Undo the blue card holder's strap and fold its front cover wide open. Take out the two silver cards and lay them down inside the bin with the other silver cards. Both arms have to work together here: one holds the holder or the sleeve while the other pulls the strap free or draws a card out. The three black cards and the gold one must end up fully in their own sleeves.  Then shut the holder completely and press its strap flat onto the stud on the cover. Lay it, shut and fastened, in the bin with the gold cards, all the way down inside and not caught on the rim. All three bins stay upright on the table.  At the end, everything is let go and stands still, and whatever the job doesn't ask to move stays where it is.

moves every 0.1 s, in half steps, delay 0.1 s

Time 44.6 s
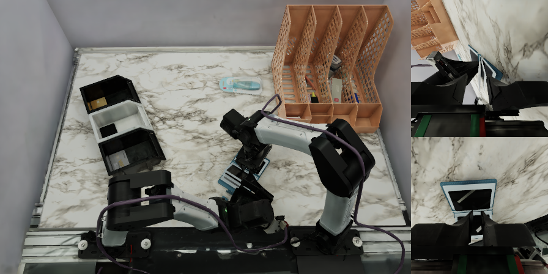C561 R536733351520597512581491442027 L534725338548555568467584456050

R533422588516500510500 L497498508
R539434588516500510500 L498498506
R543440594514498509500 L499498504
R541446595514494507500
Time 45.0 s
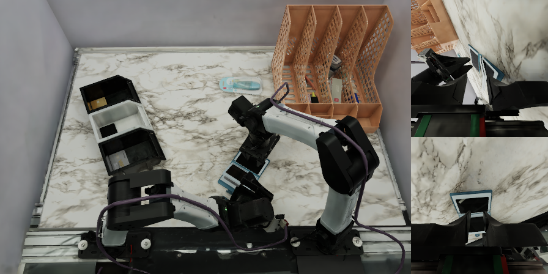C561 R541729359519597512579492440034 L534725339548555569467584456050

R535450588513494507500
R520458569513494507500 L502486505
R507462545511494506500 L507472511
R497462533511494506500 L514462520
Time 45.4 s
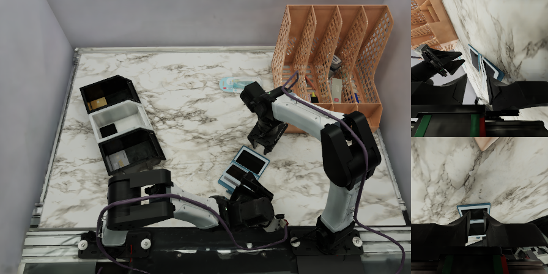C561 R547727367519597513580493440034 L534725339547556569466583456050

R494462530510496508500 L519456526
R493462532512498508500 L521460531
R491462531512498508500 L525464532
R491464526512500508500 L526476535
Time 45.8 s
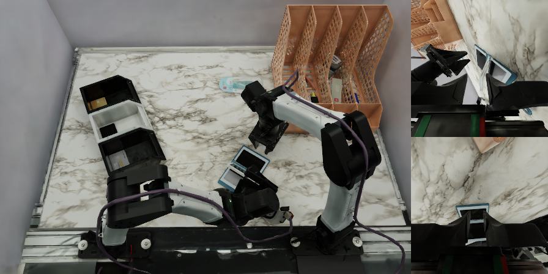C561 R547726368519597513581492442034 L537721343546555569467583455050

R493472519509500505500 L527486533
R499480510505500504500 L527504533
R501484504 L527522533
R501488503 L525538532498502506500
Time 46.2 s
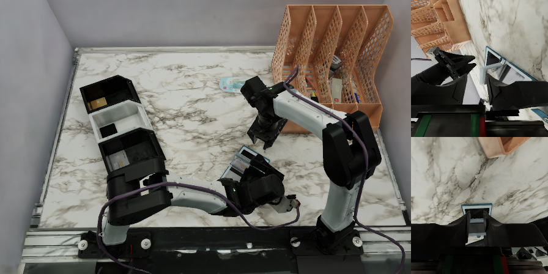C561 R546724370517597516582495442034 L541715350548553570470585456050

R500490500 L525540532
R500496500 L495536507499502502465
L466530482500502500465
L447532464501504498474
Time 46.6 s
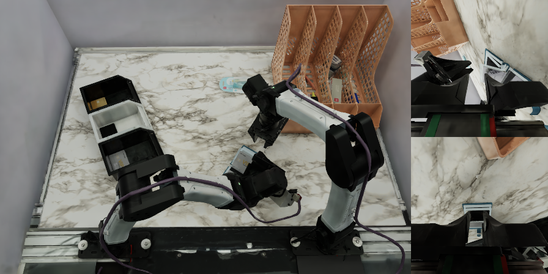C561 R546722371516597518582497442034 L542720354546555570467583455029

L434534458
L450522461503502492500
L470512466502502488500
L483506475502500488500
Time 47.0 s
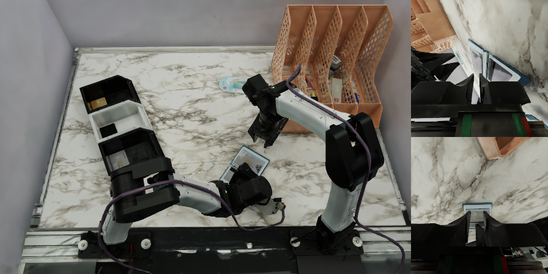C561 R546722371516597518582497442034 L532727350544558568463581455015

R494510492 L489500483502498488500
R490516486 L494494487502498488500
R488520481 L496492488501498490500
R491522484 L494494487503498492500
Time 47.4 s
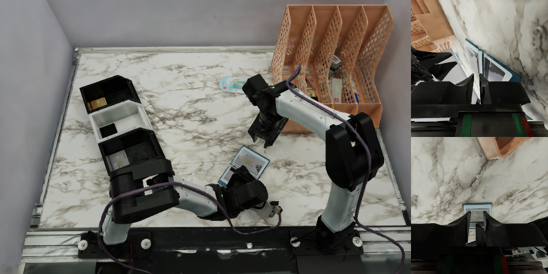C561 R546722371516597518582497442034 L531729349546557568464582455015

R490522481 L494494487503498492500
R487522483 L493494489503498492500
R488524481 L494494492500498494500
R486524480 L497494497500496494500
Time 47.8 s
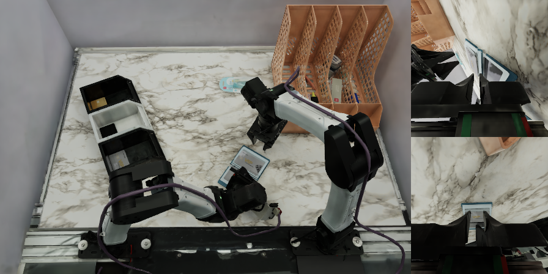C561 R546724369516597517582497442034 L531728347547556568465583456015

R485522482 L500496500
R488518485
R491514488 L498504499
R494512492 L496506499
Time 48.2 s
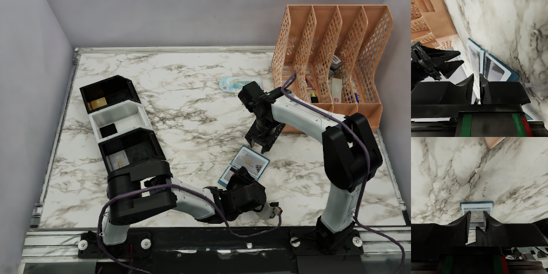C561 R544726367516597517582496442034 L531727347547554569469584456015

R496510492 L498506499
R496510492 L498506499
R496510492
R496508492
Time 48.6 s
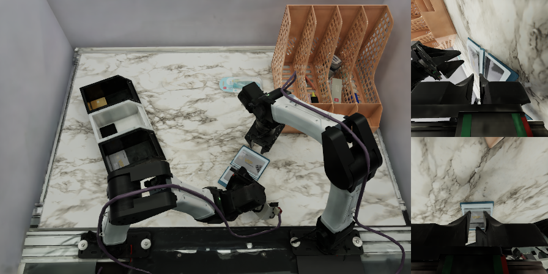C561 R544726367516597517581497442034 L531727347547555569468584455015

R497504497
R500500500
hold
hold
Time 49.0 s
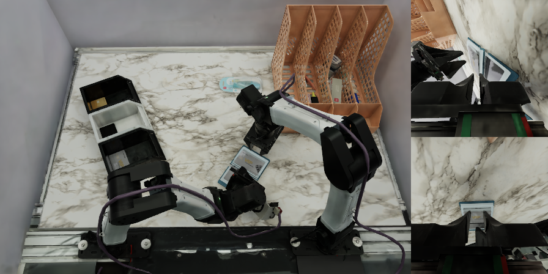C561 R543727366516597517581497442034 L531727347547555569468584455015

hold
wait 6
R501508498500496500500 L507508505501498503500
R497516497500494500500 L511514510501494503500
R496516499500492500500 L511514510499494502500
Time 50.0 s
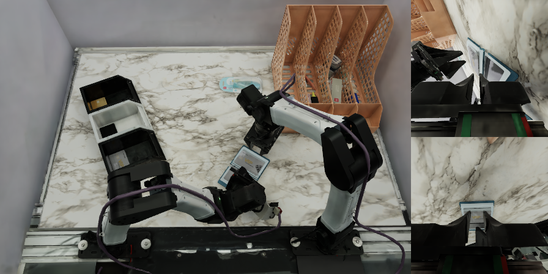C561 R544728366516597517581497442034 L531728347547555569468584455015

R493516502502492501500 L514504509
R492516504502492501500 L512490508
R493516502500494500500 L510486508502496494500
R494518500 L510488508501496496500
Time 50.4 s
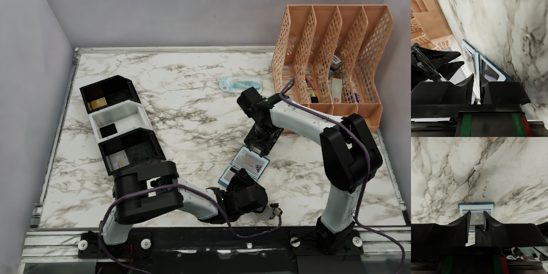C561 R544729366516597518582498443034 L531730348545556569466583455015

R493520502 L508488507
R496526501 L508490507
R496530499 L504494506
R496526499
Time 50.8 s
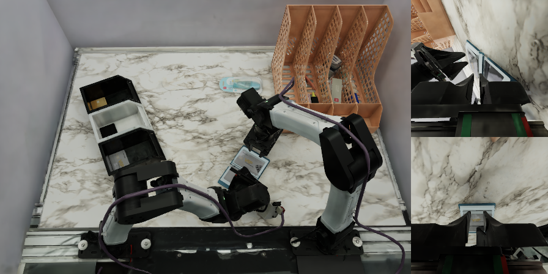C561 R543730366515597519582499443034 L533729348546555570469584455015

R496524499 L497504501
R496520499
R497520497497496497500
R498520495495496496500
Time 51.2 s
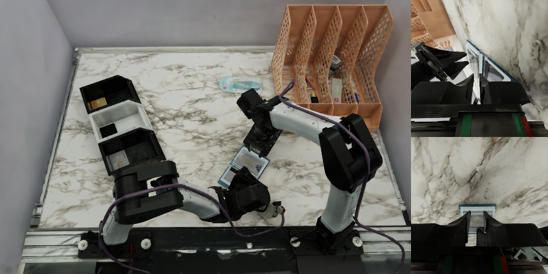C561 R543731367514597520582500443034 L532729348545555570468583455015

R499520496495496496500
R499518496494496498500
R499516496494496498500
R498514493494498500500
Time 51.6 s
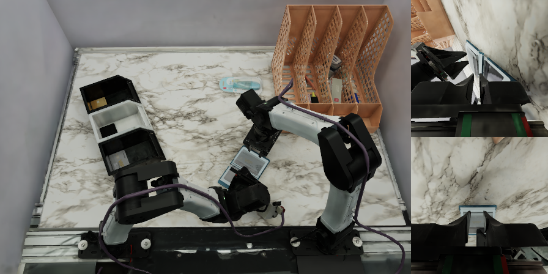C561 R543732367515597521583499444034 L532729348545555570468583455015

R498514493
R499514491494500500500
R499514491494500500500
R499514491494500500500
R499514491494500500500
R499514491494500500500
R499514491494500500500
R497512490494500500500
R498506493494500500500
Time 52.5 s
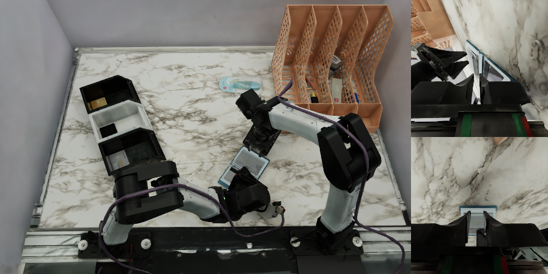C561 R543732367515596521583499444034 L532729348545555570468583455015

R500498494494500500500
R501486496
R503480497
R499480491
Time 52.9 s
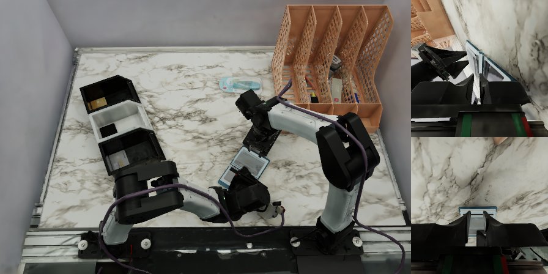C561 R543732367516597521583498444034 L532729348545555570468583455015

R493478489
R493480489
R493480491
R492484493
